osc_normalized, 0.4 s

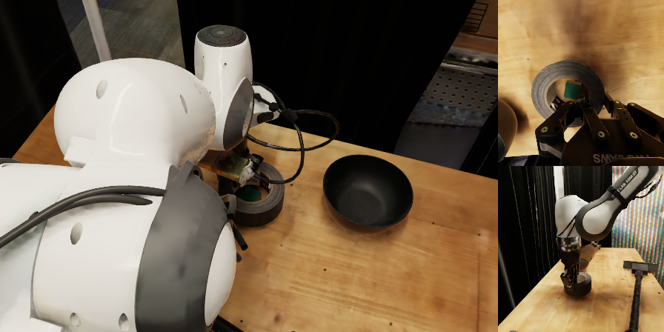R 577 116 51, -2 0 -100, 7 100 -1, 28. Camera 62 -139 834, 56 23 -79, 38 -92 0

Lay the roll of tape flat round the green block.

[-0.002, 0.002, -0.025, 0.000, 0.000, 0.000, 1.00]
